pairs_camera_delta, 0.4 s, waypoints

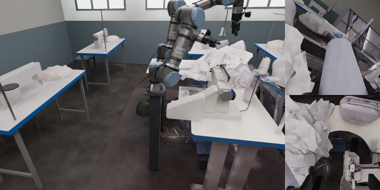R 760 -497 1501, 11 88 46, -18 48 -86, 87. L 724 -466 1706, 81 46 -35, -30 -19 -94, 68. Camera 812, -2 -88 -48

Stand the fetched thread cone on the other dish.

R: grip=+1 | L: position x=+18 y=+37 z=-113 rotation rx=-11.0 ry=+16.3 rz=-6.0 grip=-40
